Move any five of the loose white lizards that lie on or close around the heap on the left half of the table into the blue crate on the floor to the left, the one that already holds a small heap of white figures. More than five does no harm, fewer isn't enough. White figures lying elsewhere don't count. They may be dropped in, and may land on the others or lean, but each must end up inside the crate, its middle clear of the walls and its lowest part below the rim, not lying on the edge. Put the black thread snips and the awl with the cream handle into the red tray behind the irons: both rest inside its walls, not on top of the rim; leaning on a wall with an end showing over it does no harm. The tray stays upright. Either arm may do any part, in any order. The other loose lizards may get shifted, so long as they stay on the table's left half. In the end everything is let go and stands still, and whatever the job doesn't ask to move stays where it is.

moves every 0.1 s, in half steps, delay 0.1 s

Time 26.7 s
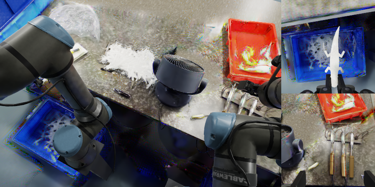C562 R596653330520588544590501457088 L359753394500600500584500446012

L412516396500470500490
L437514417499478498490
L464510449499486498490
L486506476
L499504494
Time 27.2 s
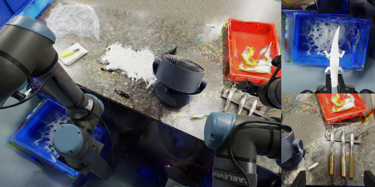C562 R596653330520588544590501457088 L342756375500600500593500463012

hold
hold
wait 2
L502496499500500500514
L500488500500500500512
L500488500500500500512
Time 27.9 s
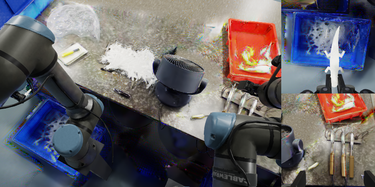C562 R596653330520588544590501457088 L342756375500600500593500463016

L498494501500500500505
hold
hold
hold
hold
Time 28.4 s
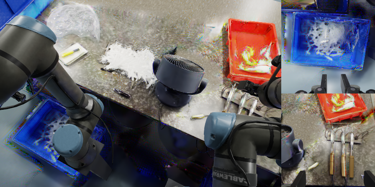C562 R596653330520588544590501457088 L342755375501600500593499463024

hold
hold
hold
L506498508500502500500
L523496533500506500500
L552494570500512500500
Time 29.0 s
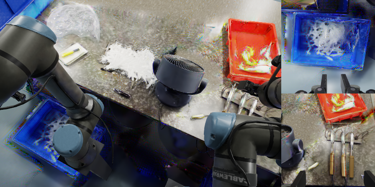C562 R596653330520588544590501457088 L343755376500600500593500462024

L583490606500520500500
L616488628500526500500
L646484640500530500500
L678484642500532500500
L703482635500534500500
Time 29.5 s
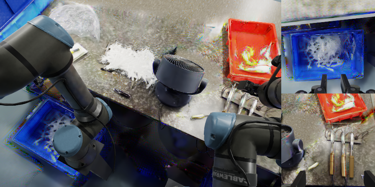C562 R596653330520588544590501457088 L366752401500600500584500446024

L725482620500536500500
L736482597500536500500
L737482572500534500500
L727482546500532500500
L707484524500528500500
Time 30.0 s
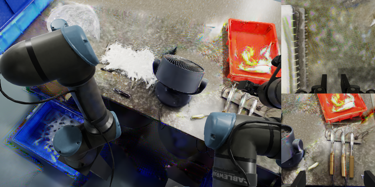C562 R596653330520588544590501457088 L417748425500600500567500426024

L677486507500524500500
L634490497500518500500
L582494496500510500500
L537496498
L509498500
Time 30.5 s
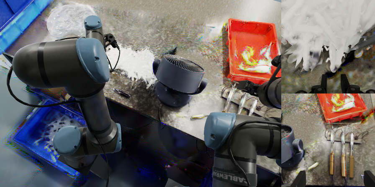C562 R596653330520588544590501457088 L449746426500600500555500416024

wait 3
L500512500
L501524502500498500500
L501534502500496500500
L503534501
L502524499
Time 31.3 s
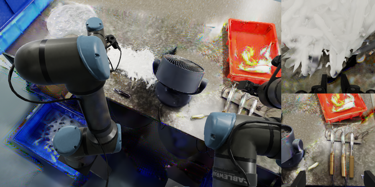C562 R596653330520588544590501457088 L450750427500600500556500417024

L502516499
L501510497
L501512497
L501514497
L500514500
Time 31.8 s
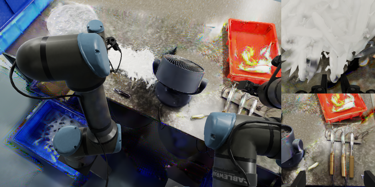C562 R596653330520588544590501457088 L450753427500600500556500417024

L499514498
L499508498498498501476
L501504497498498501476
L499502498498498501476
L500500500500500500489
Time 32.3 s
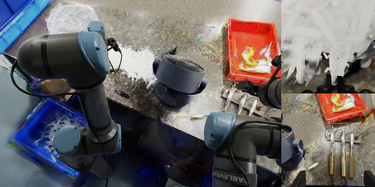C562 R596653330520588544590501457088 L450755427500600500557500418012

L500500500500500500489
L500500500500500500489
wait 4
L493494495
L483486488
L479482484
L483476488
L489472492
L493466495
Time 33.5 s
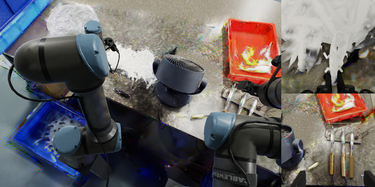C562 R596653330520588544590501457088 L447752425500600499557500418012

L494466496
L494466496
L494466496
L494466496
L495478498
